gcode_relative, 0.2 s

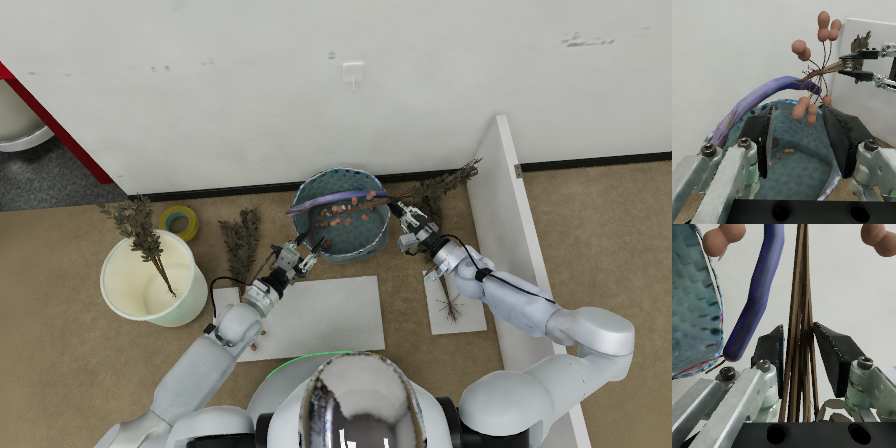R 570 -156 377, 80 60 -2, 13 -14 98, 21. L 476 50 418, 75 -63 -19, -64 -76 -3, 36. Camera 22 17 1636, 37 -2 -93, -9 -100 -2

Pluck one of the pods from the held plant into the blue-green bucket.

T1 G91 G1 X-0.1 Y0.1 Z-0.4 A0.0 B0.0 C0.0 S0.0
T2 G91 G1 X8.5 Y-9.4 Z5.8 A0.1 B0.1 C0.0 S36.2
